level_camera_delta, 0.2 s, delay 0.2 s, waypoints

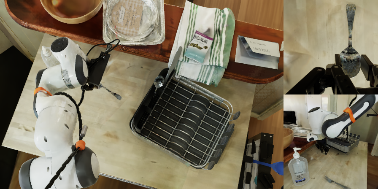R -190 1397 466, 26 96 -9, -31 0 -95, 32. Camera 1518, 0 96 28, 100 0 0

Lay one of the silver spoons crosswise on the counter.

R475555505500488501468
